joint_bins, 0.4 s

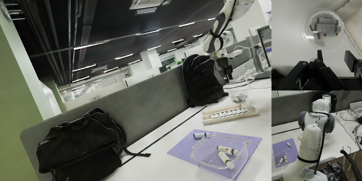R joints -37 39 4 -84 -3 123 -32, 596 -399 188, 0 -1 -100, 2 100 -1, 47. Camera 63 607 411, 88 -46 -6, -45 -81 -37

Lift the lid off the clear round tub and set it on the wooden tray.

127 138 119 129 118 147 128 0
